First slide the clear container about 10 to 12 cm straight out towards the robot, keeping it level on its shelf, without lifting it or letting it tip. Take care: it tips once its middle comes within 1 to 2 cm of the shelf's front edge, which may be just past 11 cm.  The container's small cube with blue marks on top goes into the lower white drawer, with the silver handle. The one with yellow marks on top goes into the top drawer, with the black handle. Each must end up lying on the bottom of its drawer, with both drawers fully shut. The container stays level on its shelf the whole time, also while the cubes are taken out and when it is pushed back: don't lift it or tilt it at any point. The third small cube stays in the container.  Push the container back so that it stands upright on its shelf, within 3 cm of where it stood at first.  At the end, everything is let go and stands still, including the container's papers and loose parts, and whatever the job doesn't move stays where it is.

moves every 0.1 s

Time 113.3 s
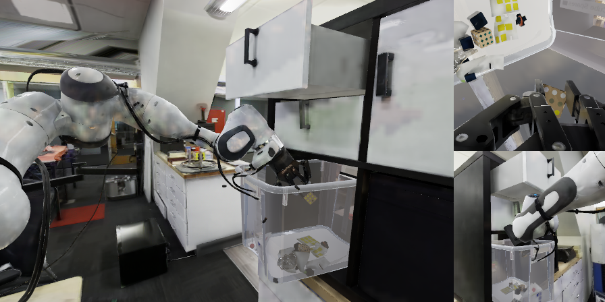C508 R564559416566575497575435514028e409495390

R493472502518505485490
R491480500513504490490
R491489499508502494490
R493494499504501497490
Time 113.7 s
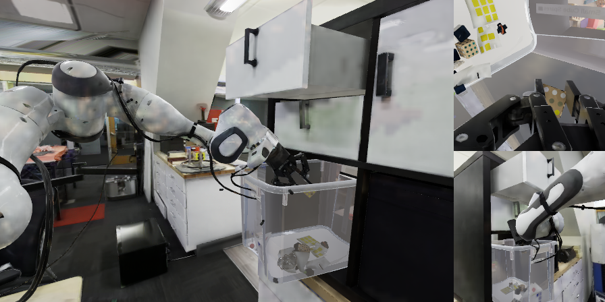C508 R563554416572570502569428505028e406492389

R496496499503501498490
R497496500503501498490
R497496501502501497490
R497497502
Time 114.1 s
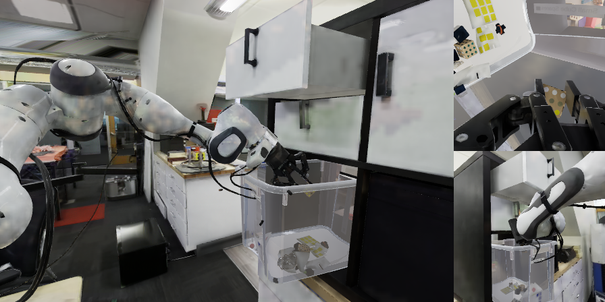C508 R562553416573569503568427503028e406491388

R497499502
hold
hold
R502499499
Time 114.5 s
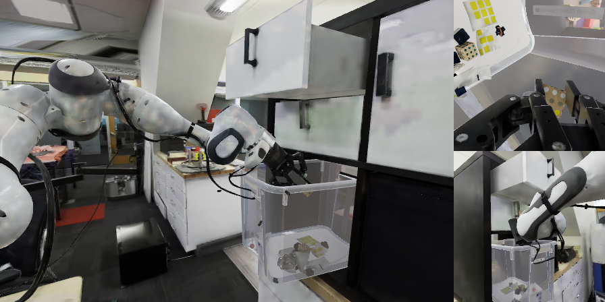C508 R561553416573568503568426503028e405491389

R502499499
R502499499
R502499499
R502499499
R502499499
R502499499
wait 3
